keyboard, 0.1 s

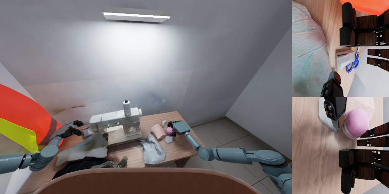R 235 676 450, -17 99 -5, -13 -7 -99, 58, tips -70 -69 111, -91 -145 119, -62 -146 116, -14 -82 62, 5 -92 53. L -560 618 415, 36 93 8, -63 18 76, 97, tips -77 62 115, -98 172 112, -73 184 109, -12 82 59, 8 92 54. Base. Camera 711, 0 55 84, 100 1 0

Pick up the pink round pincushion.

R> d1 r6 x3 L> z2
